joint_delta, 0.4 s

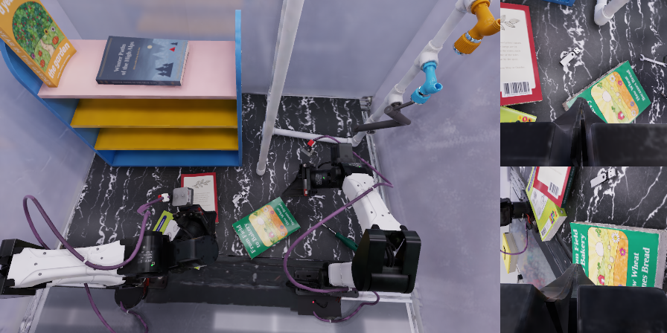R joints 0 87 58 -47 -60 -6, 257 -161 141, 12 86 -50, 31 -51 -80, 0. L joints -81 64 54 -43 -55 -76, 159 56 206, 86 -22 -45, 0 -90 44, 0. Camera -28 -41 903, 44 0 -90, 4 -100 2

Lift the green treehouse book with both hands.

R468570548382547344500 L430624483518467524500
